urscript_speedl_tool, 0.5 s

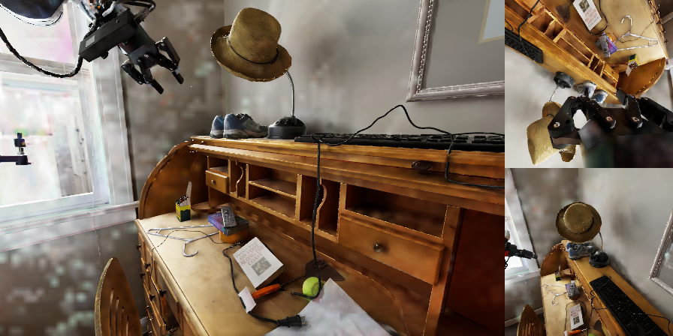R -226 -120 600, 43 66 62, -90 33 27, 63. Camera 458, 0 18 98, 100 -1 0

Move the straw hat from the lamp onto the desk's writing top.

speedl(in_tool([-0.156, -0.103, 0.013, 0.09, -0.54, -0.42]), a=5)
rq_move(88)
